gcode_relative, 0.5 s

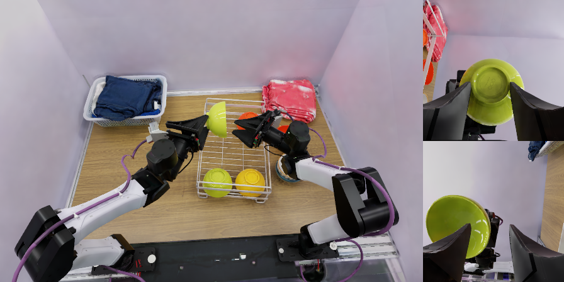R 347 -93 260, 63 78 5, -1 8 -100, 50. L 324 21 315, 92 -39 1, 2 7 100, 52. Camera -134 25 896, 56 -3 -83, -6 -100 0

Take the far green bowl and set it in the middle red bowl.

T1 G91 G1 X-6.5 Y19.2 Z2.2 A0.0 B-0.1 C-0.2 S50.2
T2 G91 G1 X0.0 Y0.0 Z0.0 A-0.1 B0.0 C-0.4 S10.7
